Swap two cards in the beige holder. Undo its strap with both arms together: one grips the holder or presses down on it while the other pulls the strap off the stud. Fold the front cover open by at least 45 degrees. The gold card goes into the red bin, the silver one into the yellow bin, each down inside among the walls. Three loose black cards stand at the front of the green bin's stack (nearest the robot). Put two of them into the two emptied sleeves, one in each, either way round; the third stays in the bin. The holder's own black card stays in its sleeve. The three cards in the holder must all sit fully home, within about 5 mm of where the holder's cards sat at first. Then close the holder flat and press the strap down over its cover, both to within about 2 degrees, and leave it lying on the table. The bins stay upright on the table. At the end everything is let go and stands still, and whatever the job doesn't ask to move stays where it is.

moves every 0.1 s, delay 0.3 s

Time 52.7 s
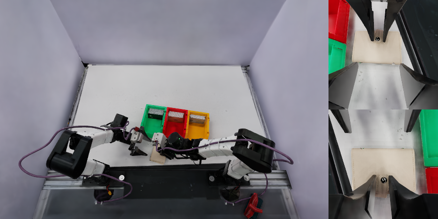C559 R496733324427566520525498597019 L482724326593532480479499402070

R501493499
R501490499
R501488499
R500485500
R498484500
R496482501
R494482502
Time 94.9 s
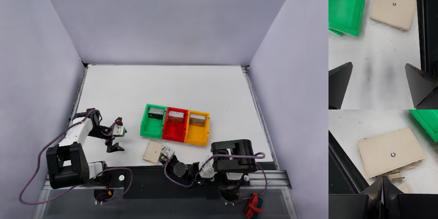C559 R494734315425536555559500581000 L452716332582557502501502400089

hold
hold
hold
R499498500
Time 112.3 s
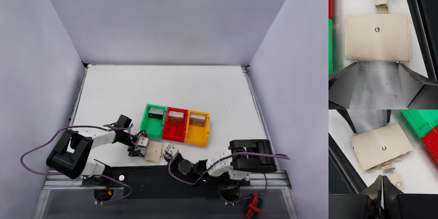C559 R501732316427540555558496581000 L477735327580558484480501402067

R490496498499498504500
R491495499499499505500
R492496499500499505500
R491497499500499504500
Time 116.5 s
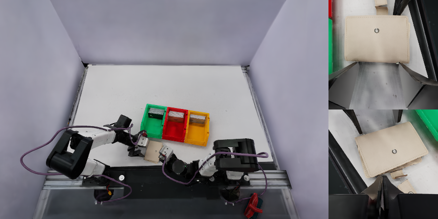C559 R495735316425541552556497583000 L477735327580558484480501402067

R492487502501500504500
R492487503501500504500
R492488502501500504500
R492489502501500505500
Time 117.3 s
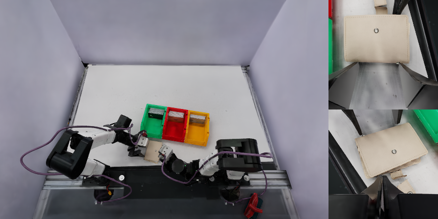C559 R495735316426542552556496583000 L477735327580558484480501402067

R492491501500500505500
R492488501500500505500
R492486501500500505500
R491483501500500505500
R491482501500500504500
R490483501500500504500
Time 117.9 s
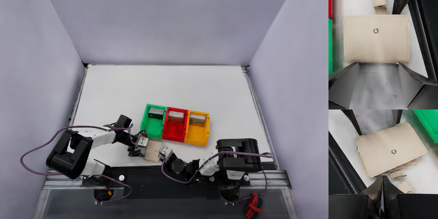C559 R495734316426542552556496583000 L477735327580558484480501402067

R492487501
R502501500
R508511500499500493500
R507513501499500492500
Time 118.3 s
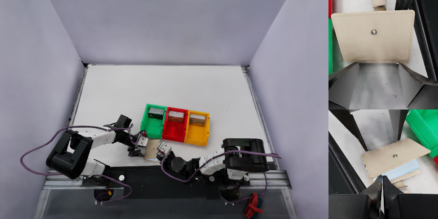C559 R489725317422534552556502583000 L477735326580558484480501402067

R506514501500500492500
R506516502500500492500
R506519501500500491500
R508521501500500491500
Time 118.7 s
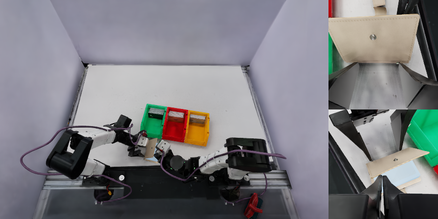C559 R487722318421533553556503583000 L477735326580558484480501402067

R510523500499499490500
R513526499499499489500
R513527499499499489500
R513526497500499489500
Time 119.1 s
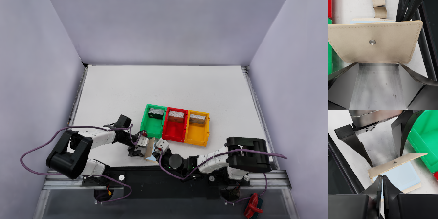C559 R485720319421531553557504582000 L477735326580558484480501402067

R513526497500500489500
R512524498500500490500
R511519499500500492500
R509512500500501495500
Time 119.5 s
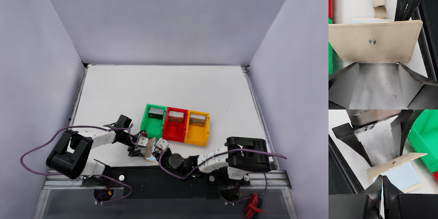C559 R486721319421533552556503583000 L477735326580558484480501402067

R506507499
R504504499
R503502501
hold
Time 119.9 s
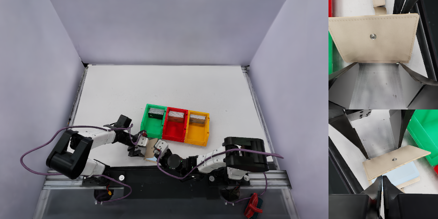C559 R488726319424538552556499583000 L477735326580558484480501402067

hold
R499498501
R499498501
R498498500
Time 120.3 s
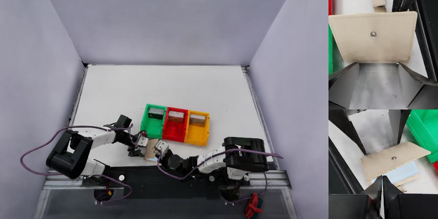C559 R489727319424540552556498583000 L477735326580558484480501402067

R498498500
R498497500
R498497499
R498497499
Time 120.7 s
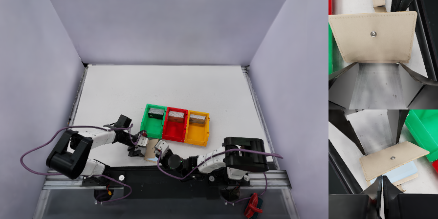C559 R489727319425540553557497582000 L477735326580558484480501402067

R498497499
R498497499
R498497499
R498497499
R498497499 L495496501
R498498499 L489493502
R498498500 L482487504
R499498500 L477481507501499501500
R497495504499496500500 L472472510502497503506
R494493507498492499500 L467468509503496506506
R494493507498492499500 L474474503501497506500
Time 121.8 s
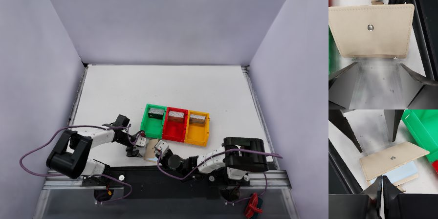C559 R489727319425539553557498582000 L473734327579559484481499402067

R492490508499489498500 L471477501500497508508
R491490505499487497500 L466479500499496511508
R491491504499486496500 L463478503500494512506
R488489507498485495500 L461475504501494513506
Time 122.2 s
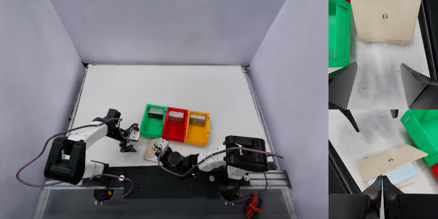C559 R488726321423539550554500584000 L466726331579560490486502401075

R485488508498482493500 L461475501500495513506
R480488508498481493500 L464479500499495513507
R477489507498481493500 L468482498498496512500
R473497502498481492500 L478489494498499509500
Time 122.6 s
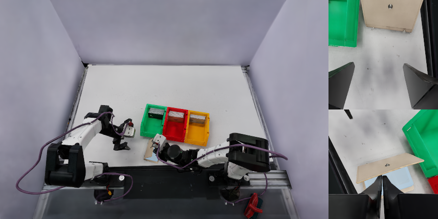C559 R485723324420541543547500588000 L458720334576565496493502400084

R471507501497482490500 L485493493498500507500
R471518501497484489500 L489495494499500505500
R475521502497486490500 L491496496500500505500
R484519501498489492500 L491495498500500505500
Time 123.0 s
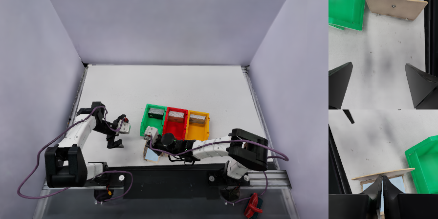C559 R476717328415542532535500594000 L451715335571570499497501400088

R489517501498492494500 L492495499501500505500
R491515501498494496500 L493496499501500504500
R490513502499496497500 L495497499
R490512503499496498500 L497499499
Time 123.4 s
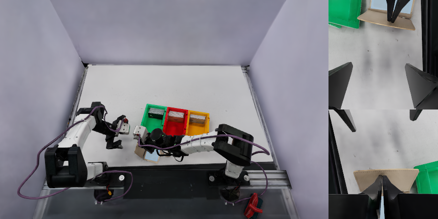C559 R468721329416549523526499597000 L451715334570572498497500400088

R491509503499497499500
R492507503500497500500
R491505503500497500500
R490504503500497501500
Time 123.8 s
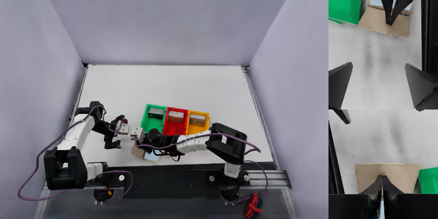C559 R465726329417552521525499597000 L449714334568574498497500400088

R490503505500497501500
R492502504500497501500
R494500503500497501500
R495498502500497502500
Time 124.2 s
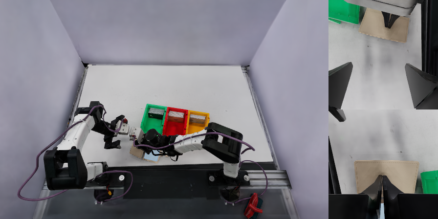C559 R464728330418552521525500597000 L449714333567574498497500400088

R495497502500497502500
R496498503500497502500
R496499502500497501500
R497499501
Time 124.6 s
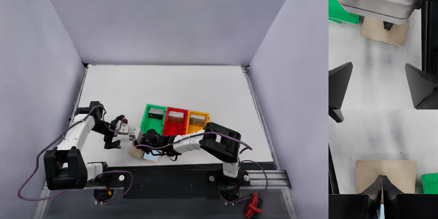C559 R463728330417552521525500597000 L449714333567574498497500400088

R498499501
R499499502
hold
hold
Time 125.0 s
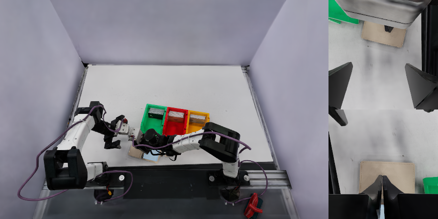C559 R462728329416551519522500598000 L449714333567574498497500400088

hold
hold
hold
R506497499
